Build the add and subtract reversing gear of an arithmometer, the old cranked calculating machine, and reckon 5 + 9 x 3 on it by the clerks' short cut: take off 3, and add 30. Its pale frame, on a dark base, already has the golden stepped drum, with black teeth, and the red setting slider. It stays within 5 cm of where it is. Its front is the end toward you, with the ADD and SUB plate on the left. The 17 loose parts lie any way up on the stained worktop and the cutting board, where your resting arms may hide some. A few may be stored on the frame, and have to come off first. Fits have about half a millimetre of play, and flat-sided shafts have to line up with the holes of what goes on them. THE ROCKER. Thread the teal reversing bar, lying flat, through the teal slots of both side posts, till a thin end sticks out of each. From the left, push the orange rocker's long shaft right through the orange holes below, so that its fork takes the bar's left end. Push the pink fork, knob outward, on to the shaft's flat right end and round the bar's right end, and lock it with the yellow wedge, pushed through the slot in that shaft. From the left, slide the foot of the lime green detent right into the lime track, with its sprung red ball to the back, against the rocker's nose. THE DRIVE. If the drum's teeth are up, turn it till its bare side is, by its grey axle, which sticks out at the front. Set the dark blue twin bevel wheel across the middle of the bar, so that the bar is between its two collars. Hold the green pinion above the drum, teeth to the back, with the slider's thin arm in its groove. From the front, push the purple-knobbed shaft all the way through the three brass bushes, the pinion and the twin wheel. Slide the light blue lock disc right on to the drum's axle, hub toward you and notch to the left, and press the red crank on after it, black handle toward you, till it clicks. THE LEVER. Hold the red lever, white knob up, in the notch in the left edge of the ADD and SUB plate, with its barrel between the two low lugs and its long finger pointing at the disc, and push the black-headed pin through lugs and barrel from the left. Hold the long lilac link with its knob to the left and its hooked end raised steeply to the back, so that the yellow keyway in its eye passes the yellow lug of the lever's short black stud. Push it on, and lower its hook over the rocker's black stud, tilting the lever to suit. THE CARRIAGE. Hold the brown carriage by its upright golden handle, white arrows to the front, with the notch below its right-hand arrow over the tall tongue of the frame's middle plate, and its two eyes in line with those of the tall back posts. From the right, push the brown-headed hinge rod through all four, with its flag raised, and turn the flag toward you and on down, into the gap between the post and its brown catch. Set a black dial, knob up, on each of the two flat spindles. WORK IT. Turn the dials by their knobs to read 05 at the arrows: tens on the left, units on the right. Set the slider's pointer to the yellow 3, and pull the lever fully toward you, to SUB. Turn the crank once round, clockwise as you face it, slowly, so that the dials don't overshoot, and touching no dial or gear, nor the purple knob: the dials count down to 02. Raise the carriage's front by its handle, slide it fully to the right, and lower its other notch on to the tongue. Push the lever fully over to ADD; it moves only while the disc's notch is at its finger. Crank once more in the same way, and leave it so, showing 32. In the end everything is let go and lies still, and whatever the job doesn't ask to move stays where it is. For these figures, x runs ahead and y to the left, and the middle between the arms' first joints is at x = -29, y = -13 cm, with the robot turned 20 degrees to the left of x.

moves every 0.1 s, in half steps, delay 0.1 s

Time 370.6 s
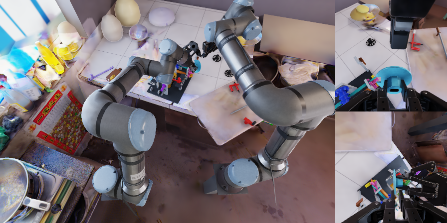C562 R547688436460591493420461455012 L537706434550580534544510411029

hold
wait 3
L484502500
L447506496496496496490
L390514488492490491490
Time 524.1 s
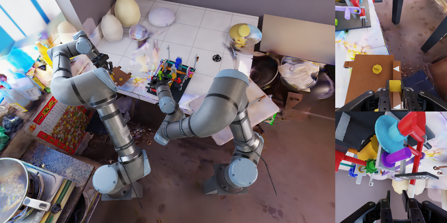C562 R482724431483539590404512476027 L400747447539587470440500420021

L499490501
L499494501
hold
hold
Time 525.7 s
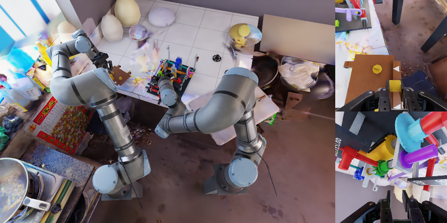C562 R489725438488549586405519476027 L400745447539587470440500420021

R624506565457504473500
R642504557453504474500
R660500546449506476500
R675496532446506479500
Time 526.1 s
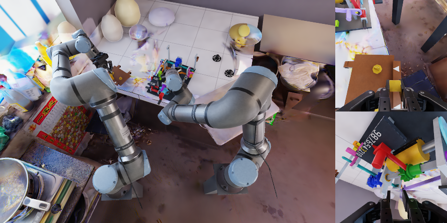C562 R503727446495564577407525474027 L400745447539587470440500420021

R687490516442508481500
R695484497441508485500
R700476477438510488500
R700468455439512494500
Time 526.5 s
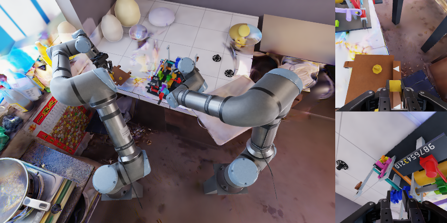C562 R524727449504580560408527470027 L400745447539587470440500420021

R696460439439512497500
R689454422441514501500
R677448409444514503500
R663444401448516507500
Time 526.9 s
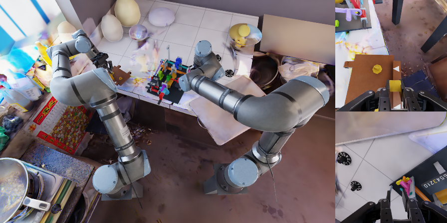C562 R548723443508592537407521469027 L400745447539587470440500420021

R645442396451516510500
R628442397455514511500
R610446403461514511500
R590450414467512510500
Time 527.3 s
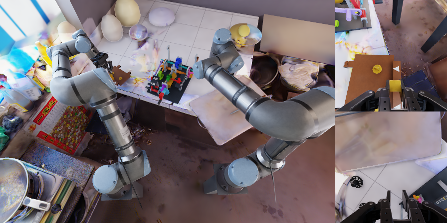C562 R566717431507598516405512471027 L400745447539587470440500420021

R569458428474510509500
R548468446483508507500
R531478466490504505500
R517486481495502503500
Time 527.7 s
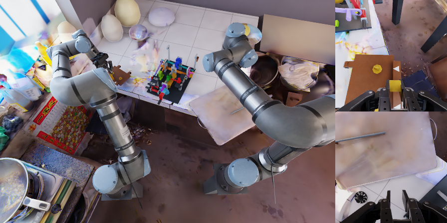C562 R576712422504600504403505474027 L400745447539587470440500420021

R508490491
R504494496
R501496499
R500496500
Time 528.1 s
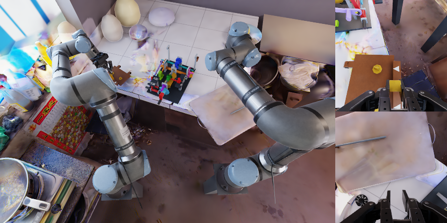C562 R577711420503600502403504475027 L400745447539587470440500420021

hold
R507502501497502500500
R530516505488506505500
R564536509474512511500
R604562512459522522500
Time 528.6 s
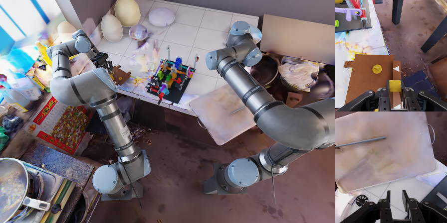C562 R578710420503600502403503475027 L400745447539587470440500420021

R648582514444532536500
R689600510436542551500
R724612504432554565500
R683590499448546556500
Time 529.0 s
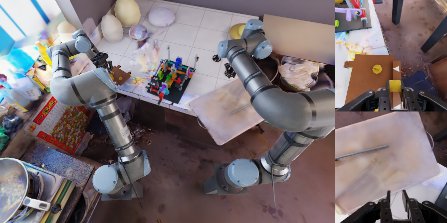C562 R594719422488597481402486488027 L400745447539587470440500420021

R703592491451554564500
R723594481456564573500
R680576484467552559500
R705582474470562567500
